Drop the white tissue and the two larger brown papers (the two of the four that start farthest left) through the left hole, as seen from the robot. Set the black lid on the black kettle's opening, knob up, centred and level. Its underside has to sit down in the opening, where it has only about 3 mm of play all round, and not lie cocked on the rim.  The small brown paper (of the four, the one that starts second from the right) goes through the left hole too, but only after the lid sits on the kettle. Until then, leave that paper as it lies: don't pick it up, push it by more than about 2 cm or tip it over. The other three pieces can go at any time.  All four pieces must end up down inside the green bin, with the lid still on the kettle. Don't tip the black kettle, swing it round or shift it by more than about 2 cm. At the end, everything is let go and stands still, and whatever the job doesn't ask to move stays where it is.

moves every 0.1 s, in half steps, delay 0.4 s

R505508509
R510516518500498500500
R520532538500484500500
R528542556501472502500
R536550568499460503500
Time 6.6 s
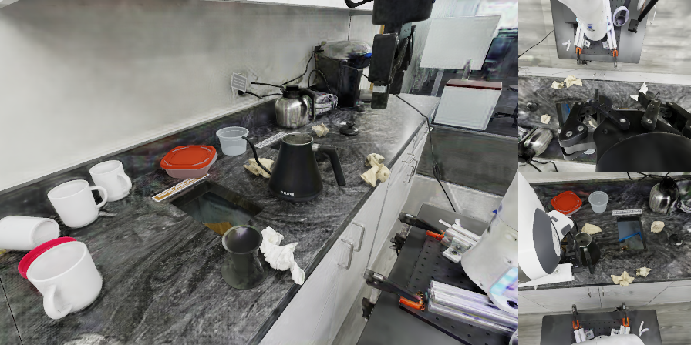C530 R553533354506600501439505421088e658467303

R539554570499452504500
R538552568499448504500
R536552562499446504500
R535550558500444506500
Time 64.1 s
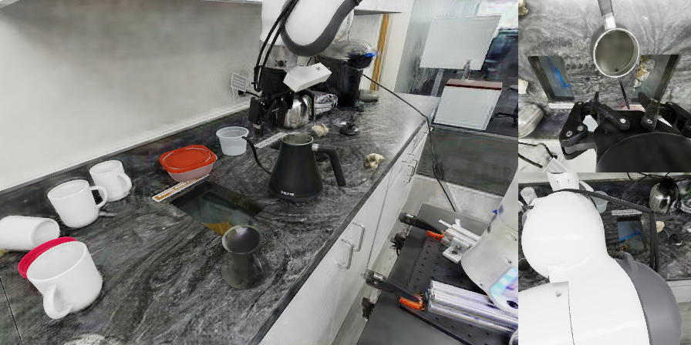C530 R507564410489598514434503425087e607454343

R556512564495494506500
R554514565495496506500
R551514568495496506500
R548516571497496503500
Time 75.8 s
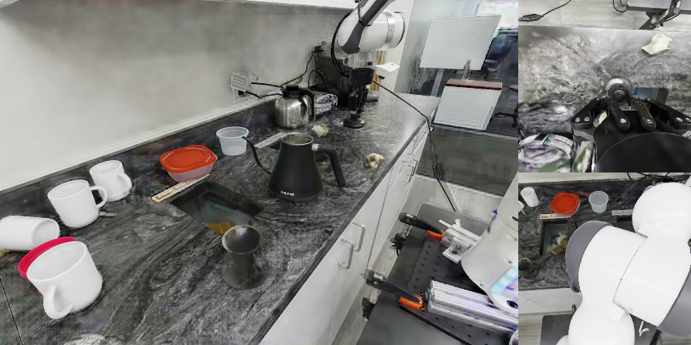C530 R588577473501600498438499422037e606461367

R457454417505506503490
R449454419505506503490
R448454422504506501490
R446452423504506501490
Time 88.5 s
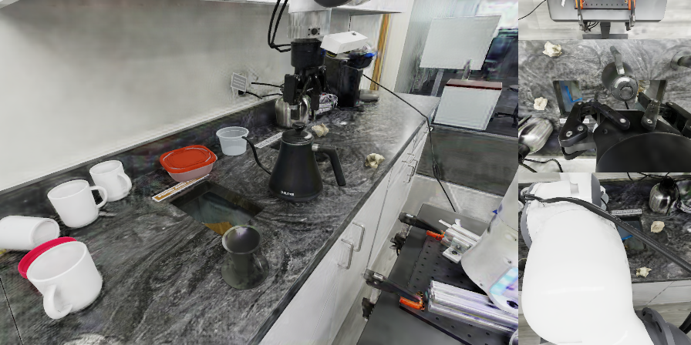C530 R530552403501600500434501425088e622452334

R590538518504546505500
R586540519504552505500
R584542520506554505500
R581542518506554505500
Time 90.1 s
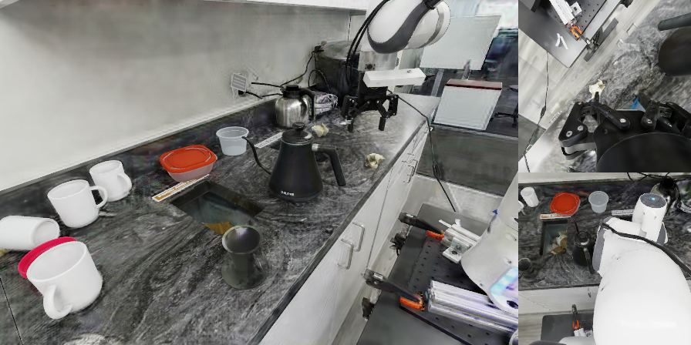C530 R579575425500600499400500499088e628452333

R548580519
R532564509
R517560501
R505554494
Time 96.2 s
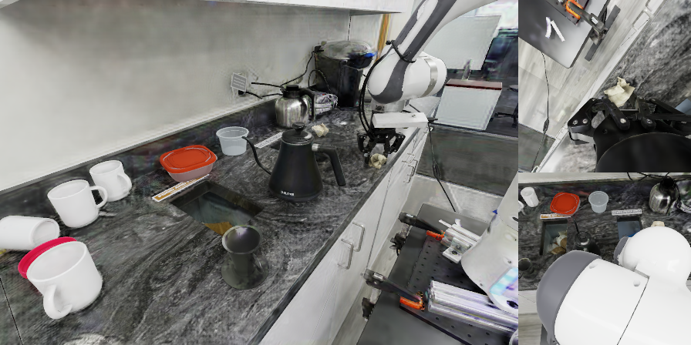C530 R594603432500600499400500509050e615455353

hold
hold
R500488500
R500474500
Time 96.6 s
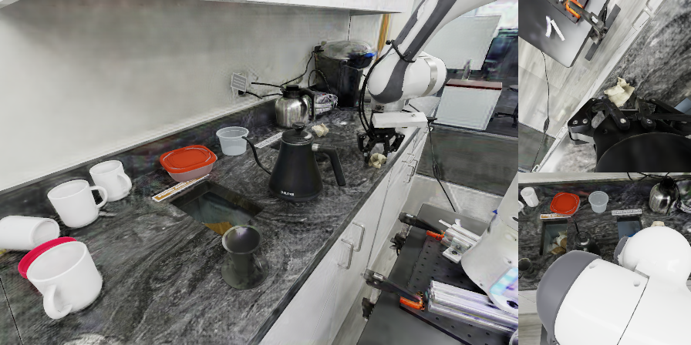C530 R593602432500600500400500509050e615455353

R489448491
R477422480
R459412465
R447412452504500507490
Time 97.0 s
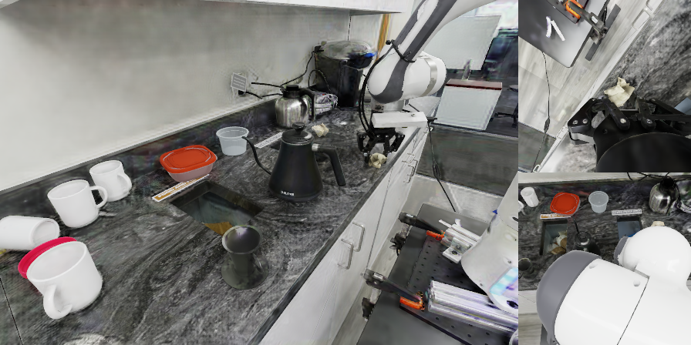C530 R594602432501600499400501509050e616455352

R438420444504498507490
R438432436504498507490
R438442429504498507490
R437448427504498505490
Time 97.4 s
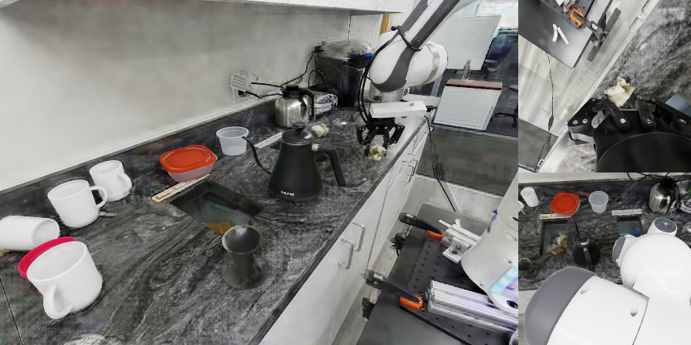C530 R591594431502600499401503510050e619453347

R437450427504498505490
R435450428502498506490
R436452430502498508490
R436452430502498508490
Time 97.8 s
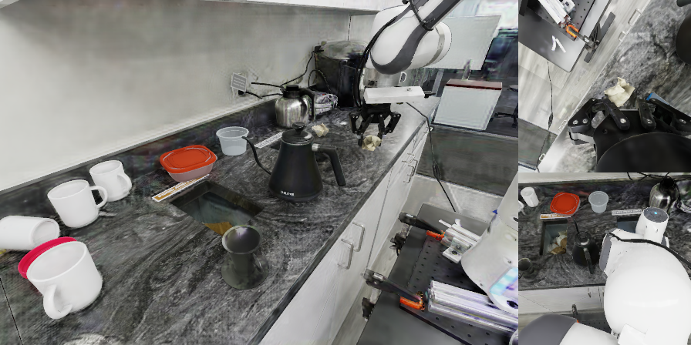C530 R582583425501600500400501510050e626452336

R434452429502500508490
R432454425501500510490
R430454424501500510490
R430454424499500511490
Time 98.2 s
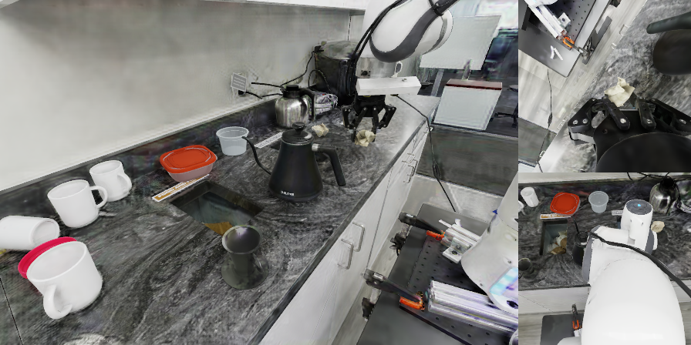C530 R572575417501600502400500509050e630453328

R428454424499500511490
R429452426499498511490
R425450427499498511490
R423448430497498511490
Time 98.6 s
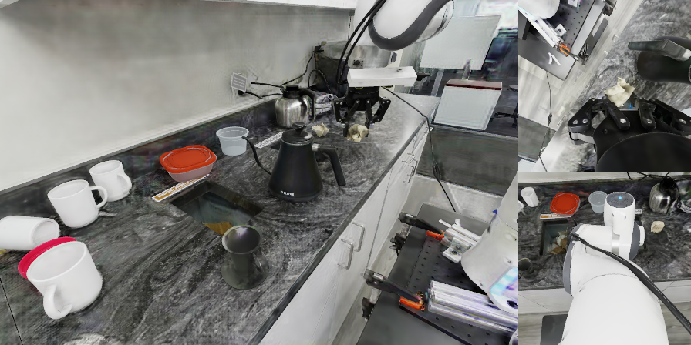C530 R563568409500600504400500509050e634454323

R421450430497500509490
R420452433497500509490e502504485
R416458434497500509490e491500490
R413462435497498509490
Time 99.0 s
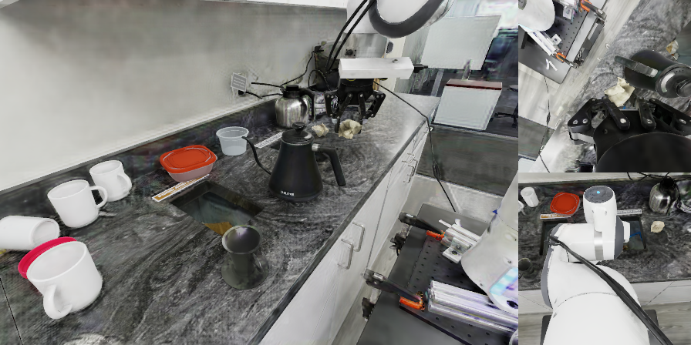C530 R554562400498600507400498509050e638455319

R410470440496498508490
R406478441494498508490
R397490446494500506490
R391502453492500507490
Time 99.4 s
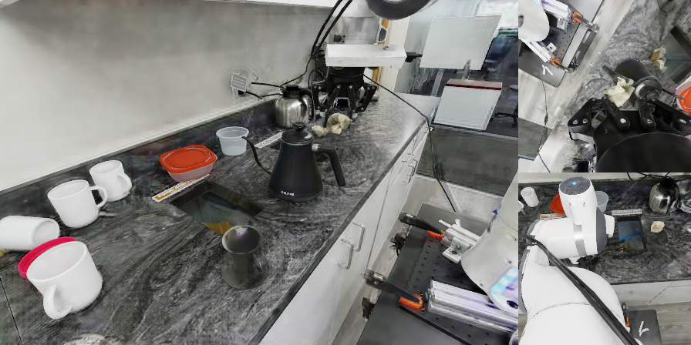C530 R544555392496600508401495509050e638455317

R384516459491498505490
R378528465491498505490
R375538474492498507490
R372546479492498507490
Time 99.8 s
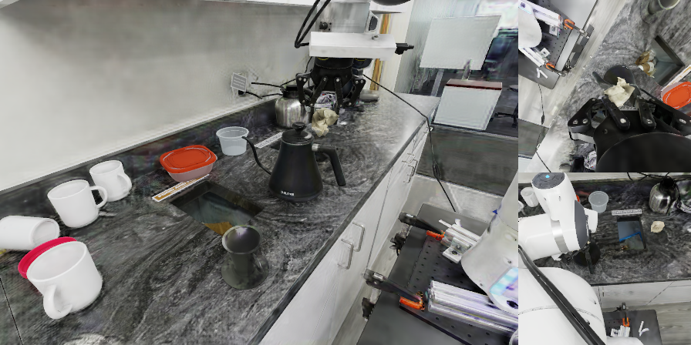C530 R533550385494599511401493509050e636455317

R374554485492498507490
R377558488494498506490
R381562495495498506490
R385564501497498505490
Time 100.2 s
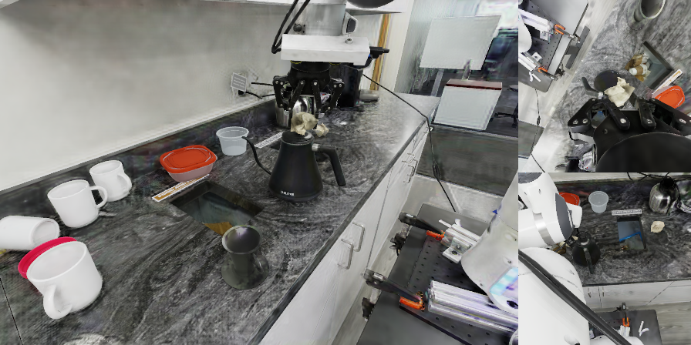C530 R521551381493599512401492509050e629453321

R387568502
R388572504497498505490
R390576503497498505490
R391578501497498505490
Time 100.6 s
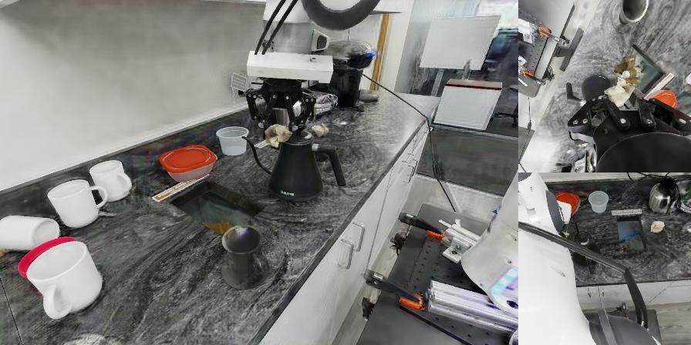C530 R507557379491599511401490509050e617452328

R395582499495498506490
R399586498495498506490
R403590497495498506490
R409596497497498505490
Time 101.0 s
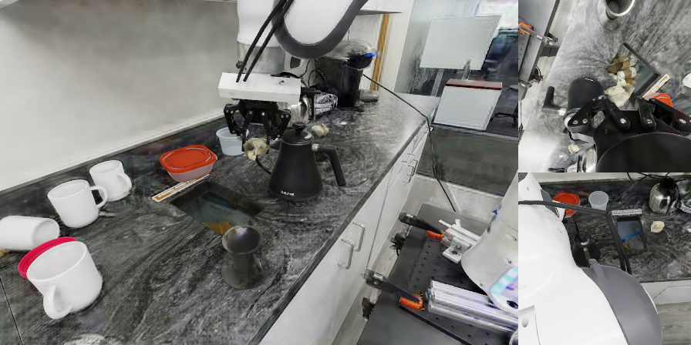C530 R495564380490599512401489509049e606454337

R417602497
R427600496
R442582497
R456574499
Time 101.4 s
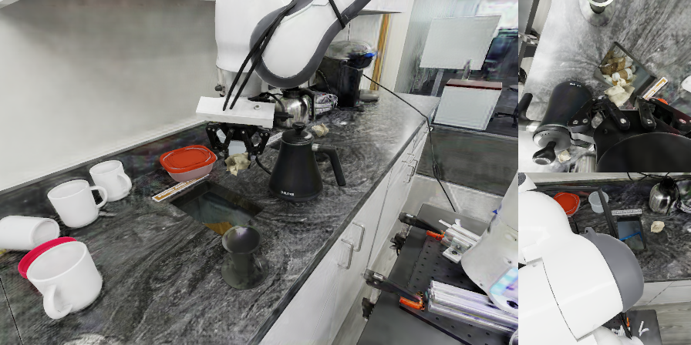C530 R484574381489599513401488509049e594458344

R466566498
R472560498
R475556495
R477552495
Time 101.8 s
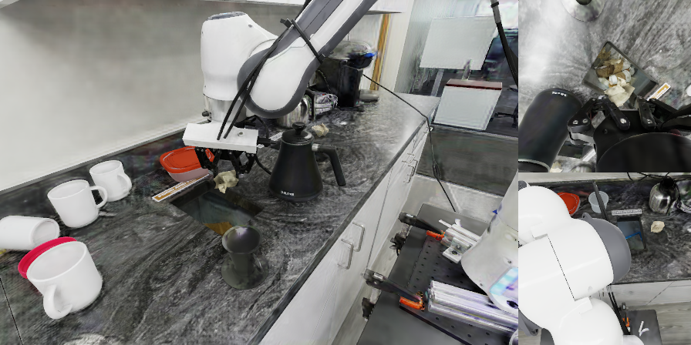C530 R477585381489599512401488509049e585463350

R477544495
R478540496
R480540496
R480542496
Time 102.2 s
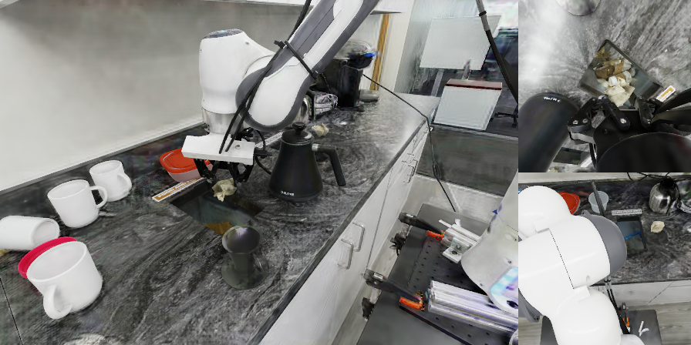C530 R476591381489599512401488509049e581465352

R482544495
R481542493
R481536493
R482530495
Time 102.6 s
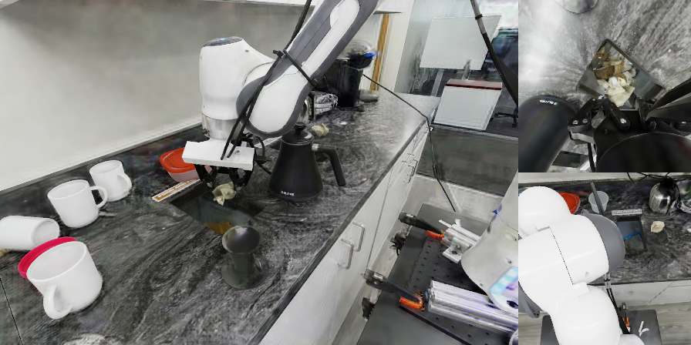C530 R475594381489599512401488509049e580466353

R482526495
R482524495
R484522497
R489518497
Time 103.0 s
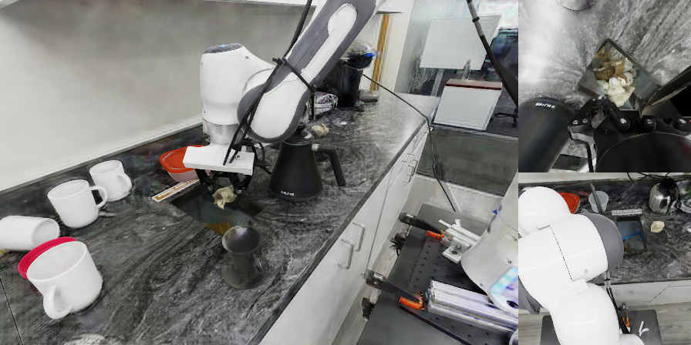C530 R475596381489599512401488509049e579467354

R494510500
hold
R500496500
R502494499
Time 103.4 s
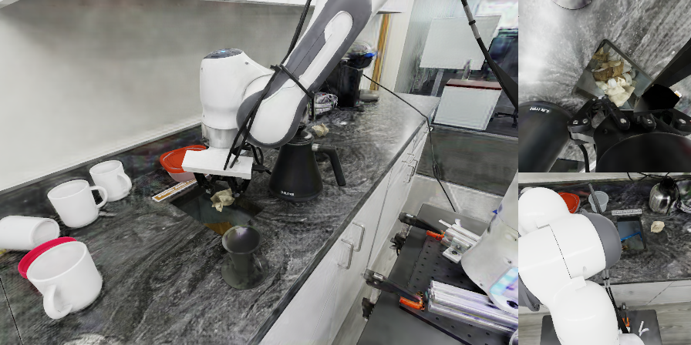C530 R474599380488599511401486508049e577468354

R504494499
R504496499
R504496499
R504496499
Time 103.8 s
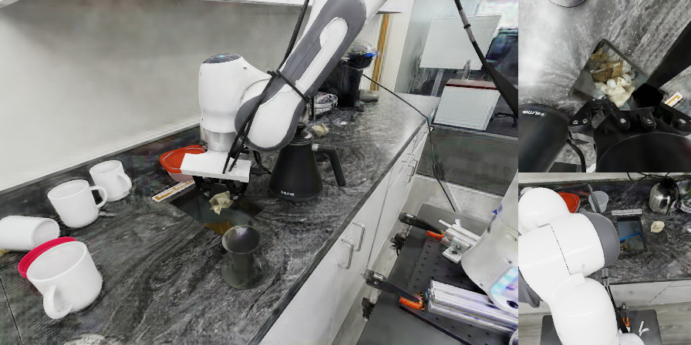C530 R472600380487599511401486509049e576470355

R504496499
R504496499
R504496499
R504496499
R504496499
R504496499
R504496499
R504496499
R506496498
R506498498
R506500498
R506500498
R508500498
R508500498499500498539
R506500498500500500539
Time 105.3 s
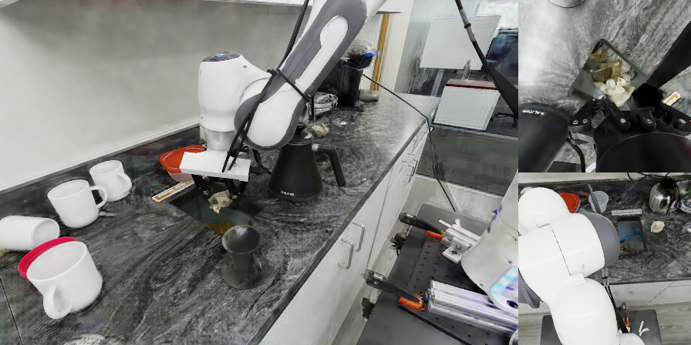C530 R472599381487598511401486508049e576469355

R504498499500500500539
R502496499500500500531
R502486499500500500518
R503478497500500500505
R513448489
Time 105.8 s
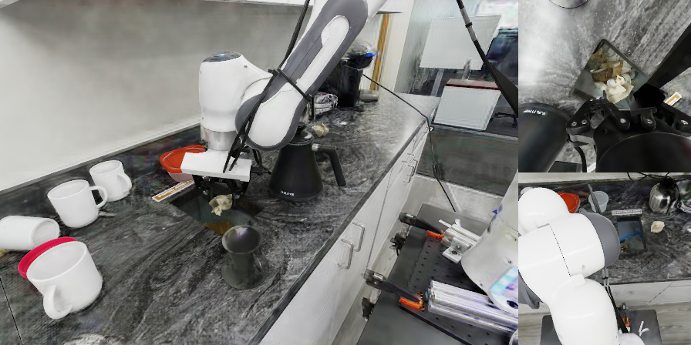C530 R473599380487599511401486508063e576469354

R521422481
R534402468
R544392461
R544414467
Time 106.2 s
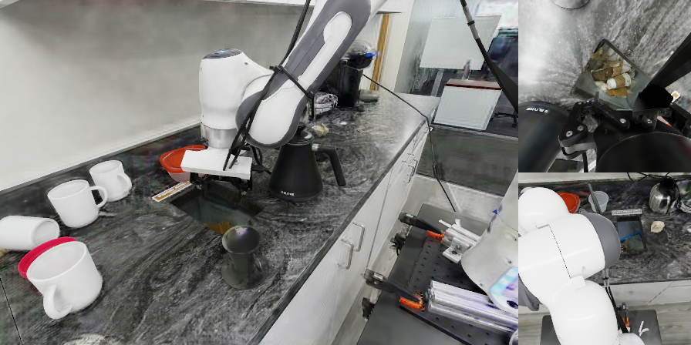C530 R473597380487598512401486508087e578468353

R538438475
R525470486
R511492494
R501504497494498500500
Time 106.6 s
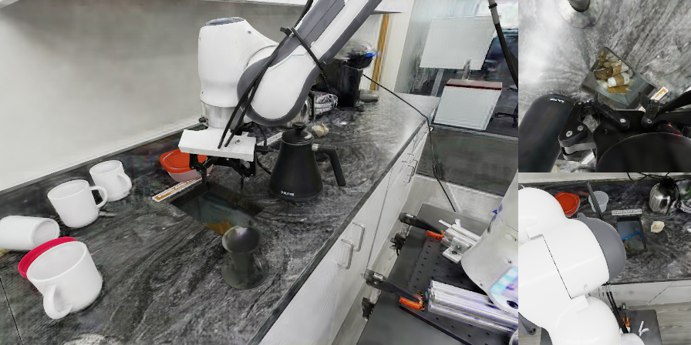C530 R477584376487598513401486509087e585462348

R496506499494498500500
R494504500494498502500
R491504499494498502500
R492504500
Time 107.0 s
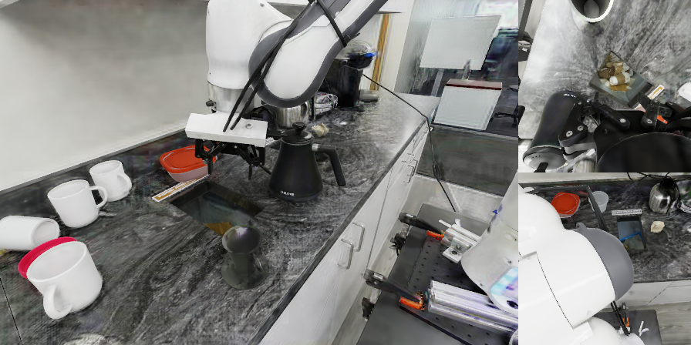C530 R481578374488598514401486509087e592458344

R492504500
R490504501
R489504499
R489504499
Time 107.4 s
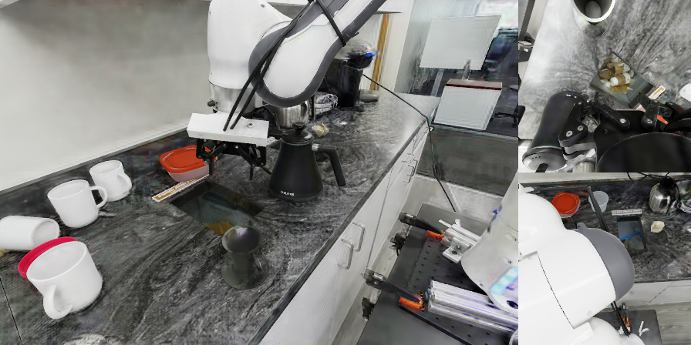C530 R482578374488598512401487508087e592458344

R490504501
R490504501
R490504501
R492502502
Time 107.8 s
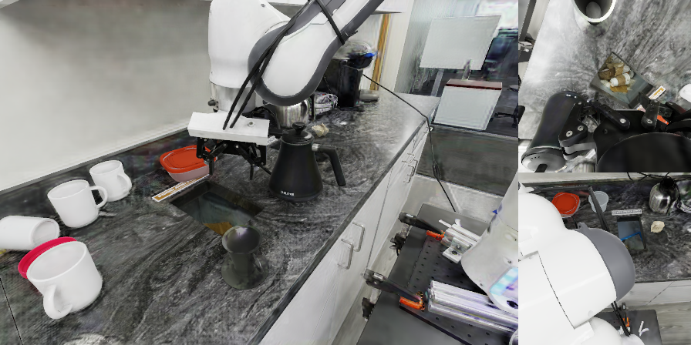C530 R482578374488599512401487508087e592458344

R494502502
R496500501
hold
hold
hold
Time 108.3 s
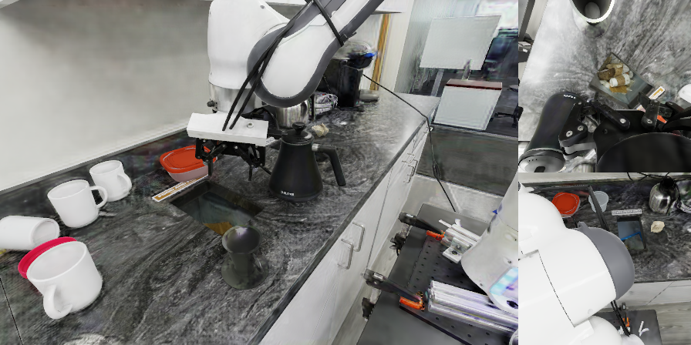C530 R481578374487599511401486508087e592459344

hold
hold
hold
hold
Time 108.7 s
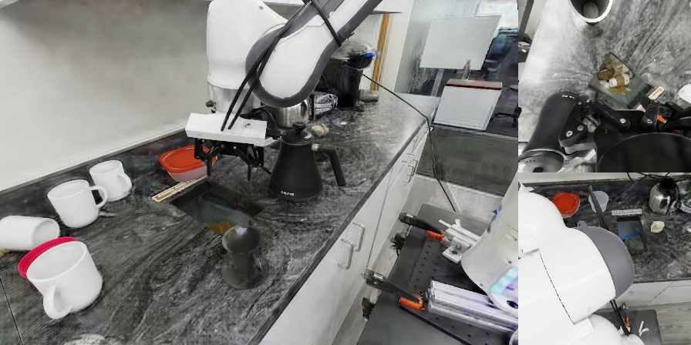C530 R480578374487599511401486508087e591459345

hold
hold
hold
hold
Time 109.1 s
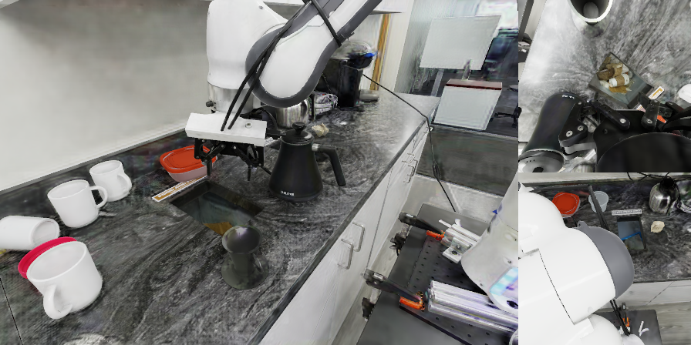C530 R480578374487599511401486508087e591459345

hold
hold
hold
hold
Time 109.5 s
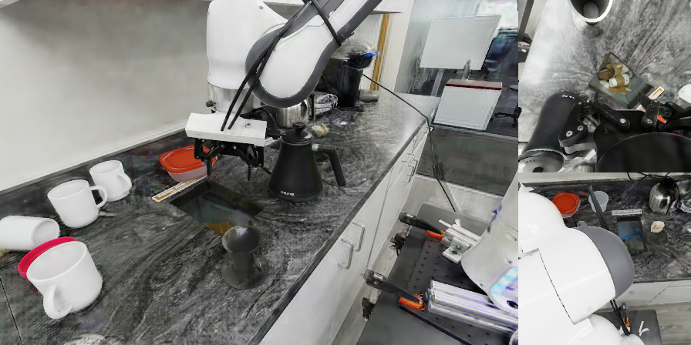C530 R480578374487599511401486508087e591459345

done
